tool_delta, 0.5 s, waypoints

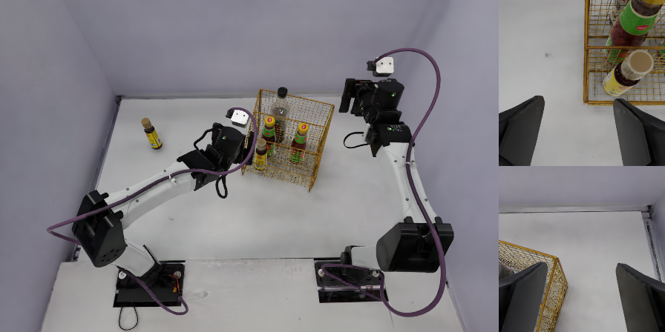R 316 625 609, 2 28 96, 100 -1 -2, 68. L -37 740 513, 25 49 84, 96 1 -29, 67. Camera 950, 0 86 51, 100 0 0

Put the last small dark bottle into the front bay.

R500500500500500500499 L472290512524516489501
